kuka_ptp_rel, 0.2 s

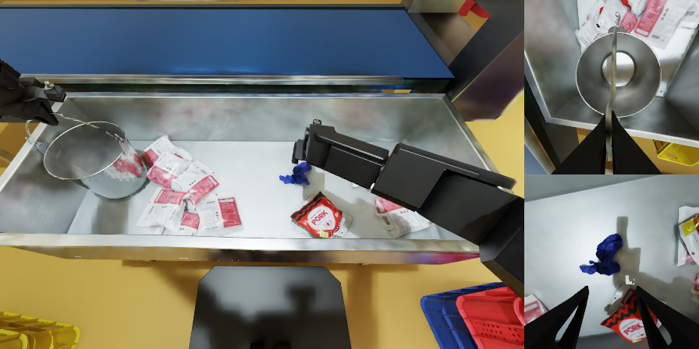R joints -43 18 72 -75 -65 -63 59, 580 -123 126, 17 -5 -98, -18 -98 2, 69. L joints 88 -56 -109 47 -3 -67 16, 584 571 312, 12 2 -99, -99 -8 -12, 4. Torso joints 103. Base. Camera 217 25 682, 50 1 -87, 1 -100 -1

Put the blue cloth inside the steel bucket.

R: GRIP(70.3)
L: PTP_REL {A1 0.11, A2 0.00, A3 0.00, A4 0.00, A5 0.03, A6 0.00, A7 -0.11}
L: GRIP(0.0)
